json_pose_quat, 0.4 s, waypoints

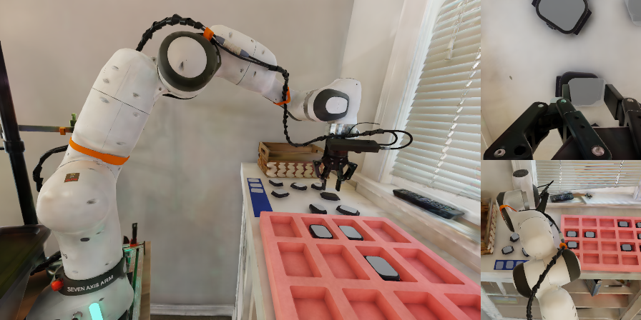R 690 -32 47, 2 -4 -100, -87 49 -4, 42. Camera 150 -474 286, 39 89 -26, 92 -38 7
{"arm": {"position": [0.690, -0.032, 0.047], "rotation": [0.002, 0.505, -0.863, 0.021], "gripper": 0.042}}

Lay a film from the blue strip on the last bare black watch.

{"arm": {"position": [0.699, -0.028, 0.036], "rotation": [0.001, 0.477, -0.879, 0.001], "gripper": 0.002}}
